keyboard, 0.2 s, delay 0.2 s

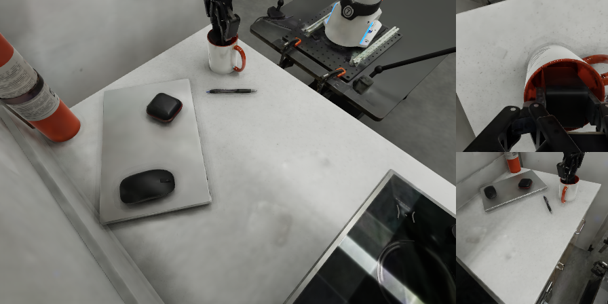R -16 437 575, 0 100 0, 50 0 -87, 41. Camera 530, 0 88 47, 100 0 0

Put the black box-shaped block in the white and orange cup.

> f5 x22
